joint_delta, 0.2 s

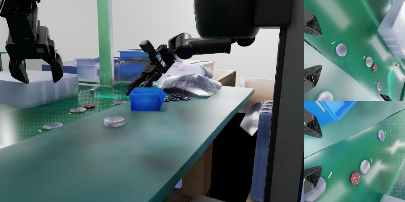R joints -2 -32 19 -101 -3 25 49, 419 -116 24, 32 70 -63, 90 -44 -3, 59. L joints -52 99 -84 -109 58 4 -28, 388 372 152, 45 -54 -71, -77 -64 0, 60. Camera -196 867 257, 45 -86 -22, -88 -47 0

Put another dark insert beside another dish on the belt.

R617441428420528443567502 L500500500500500500500501
